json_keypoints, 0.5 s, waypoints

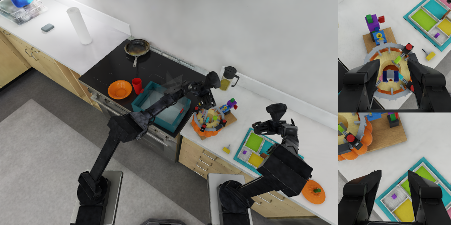R 340 -460 262, 60 15 -79, 25 -97 0, 41. L 434 -229 320, 15 -71 -69, -97 -23 2, 44. Camera -99 -23 1082, 51 2 -86, 5 -100 1
{"right": {"points": [268.0, -478.7, 356.0, 332.4, -430.6, 261.8, 347.5, -489.7, 261.7]}, "left": {"points": [415.1, -143.8, 402.9, 402.7, -236.2, 320.9, 464.6, -221.3, 319.4]}}

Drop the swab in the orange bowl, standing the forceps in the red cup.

{"right": {"points": [268.0, -478.5, 355.8, 332.6, -430.9, 261.7, 347.3, -488.9, 261.5]}, "left": {"points": [412.5, -125.2, 362.5, 401.9, -219.4, 282.3, 463.7, -203.9, 281.2]}}
